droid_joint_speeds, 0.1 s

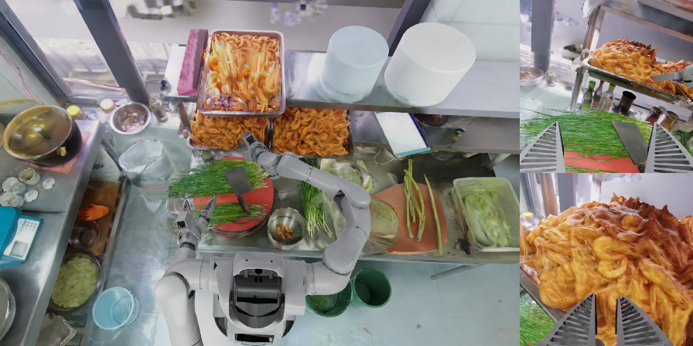R joints -5 -33 -75 -105 84 -40 -40, 668 92 373, 71 40 -58, 59 -79 17, 27. L joints 141 -16 -10 -167 -17 32 -12, 355 251 371, 93 -3 -38, 9 -95 30, 119. Camera -145 6 1602, 46 0 -89, 4 -100 2

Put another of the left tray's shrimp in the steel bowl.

[0.00, 0.01, 0.01, -0.01, 0.01, -0.01, -0.03, 0.82, 0.00, 0.00, 0.00, 0.00, 0.00, 0.00, 0.00, 0.01]
